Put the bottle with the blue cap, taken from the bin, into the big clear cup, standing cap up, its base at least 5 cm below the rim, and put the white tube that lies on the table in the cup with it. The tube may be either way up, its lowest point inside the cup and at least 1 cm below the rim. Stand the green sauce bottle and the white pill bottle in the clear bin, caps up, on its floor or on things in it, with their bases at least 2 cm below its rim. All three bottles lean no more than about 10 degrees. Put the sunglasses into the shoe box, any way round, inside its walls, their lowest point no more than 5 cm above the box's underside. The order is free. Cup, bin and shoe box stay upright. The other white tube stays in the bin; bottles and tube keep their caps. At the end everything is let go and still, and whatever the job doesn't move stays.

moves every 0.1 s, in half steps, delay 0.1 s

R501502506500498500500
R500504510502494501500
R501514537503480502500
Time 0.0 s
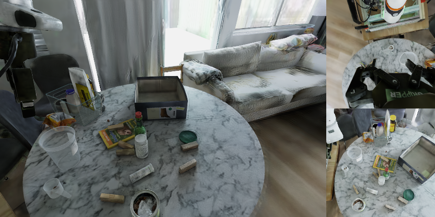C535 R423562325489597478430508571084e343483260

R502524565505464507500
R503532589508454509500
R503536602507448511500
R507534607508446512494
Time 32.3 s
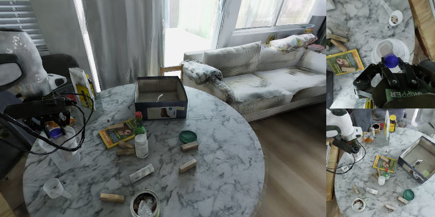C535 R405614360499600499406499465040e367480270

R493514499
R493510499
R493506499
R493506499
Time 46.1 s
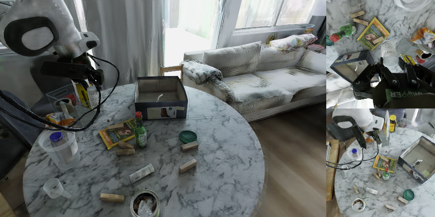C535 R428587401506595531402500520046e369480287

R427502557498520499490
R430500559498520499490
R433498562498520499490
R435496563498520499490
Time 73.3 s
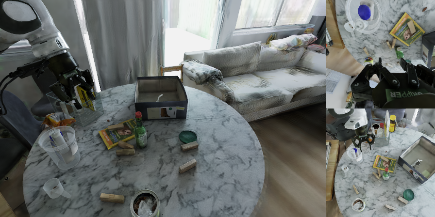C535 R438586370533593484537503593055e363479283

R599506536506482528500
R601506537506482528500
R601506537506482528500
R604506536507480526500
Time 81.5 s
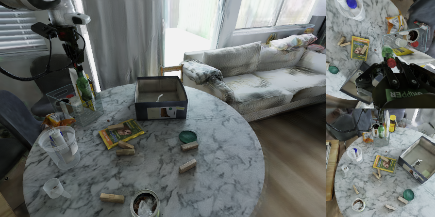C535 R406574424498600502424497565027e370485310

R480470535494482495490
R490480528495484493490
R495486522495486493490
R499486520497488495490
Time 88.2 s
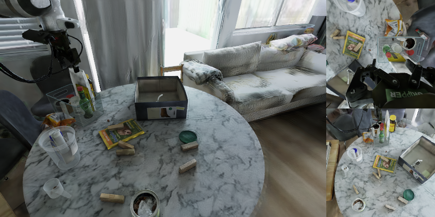C535 R398578425502600501415501552084e369485311

R493508492
R494512498
R494508501
R496504505
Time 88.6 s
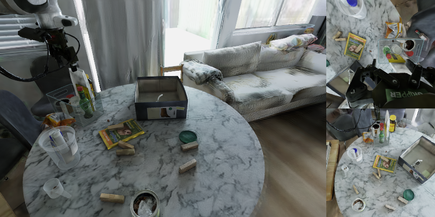C535 R397579423501600500415501552084e368485309

R498502506
R499502504
R501502506
R501500506
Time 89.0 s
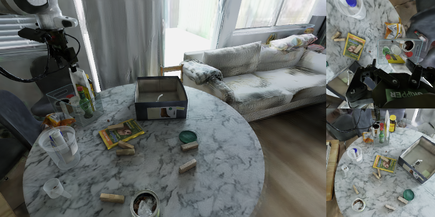C535 R397579423500600500414500552084e368485309

R501498506
R501498506
R502498504
hold
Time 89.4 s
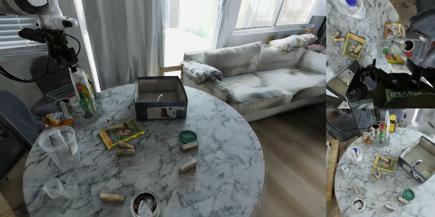C535 R397579424500600500414500551084e368485309

hold
hold
hold
hold
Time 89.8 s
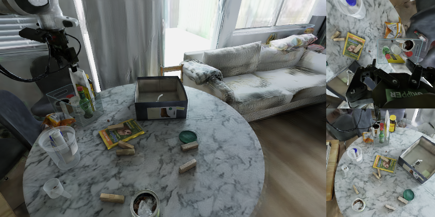C535 R397579424500600500414500551084e368485310

hold
hold
hold
hold
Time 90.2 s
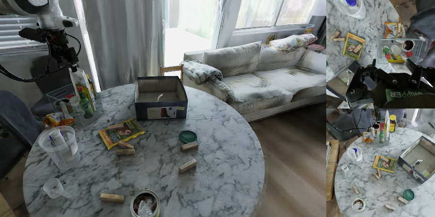C535 R397579424500600500414500551084e368485310

hold
hold
hold
hold
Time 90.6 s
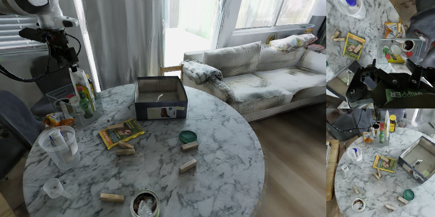C535 R397579424500600500414500551084e368485310

hold
hold
hold
hold
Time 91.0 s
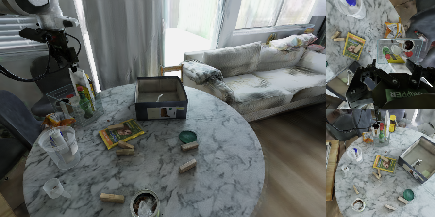C535 R397579424500600500414500551084e368485310

done
